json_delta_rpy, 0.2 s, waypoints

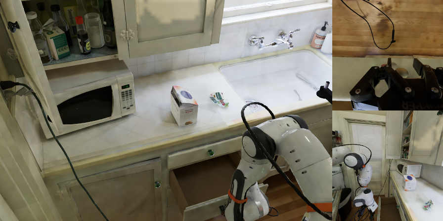R 373 -195 -274, 11 -7 -99, 53 85 0, 54. Camera 158 572 1075, 46 -58 -68, -78 -62 0

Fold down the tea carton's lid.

{"arm": {"position": {"x": -2.6, "y": 0.3, "z": 5.6}, "rotation": {"roll": 0.1, "pitch": -0.2, "yaw": -0.9}}}
